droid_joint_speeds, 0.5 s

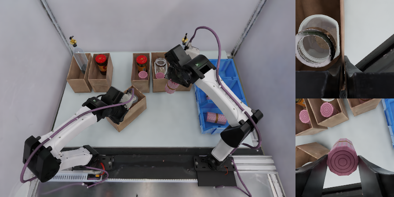R joints 39 95 111 -74 27 55, 320 -107 298, 65 -5 -76, -31 -93 -20, 56. L joints -36 67 53 -50 5 8, 193 158 131, 30 -33 -90, -71 -71 2, 3. Camera -170 7 951, 51 2 -86, 1 -100 -2

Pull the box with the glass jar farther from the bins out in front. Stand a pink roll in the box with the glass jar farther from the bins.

[0.39, 0.27, 0.38, -0.18, 0.04, 0.15, 0.50, 0.32, 0.23, 0.22, -0.38, 0.44, 1.27, 1.00]
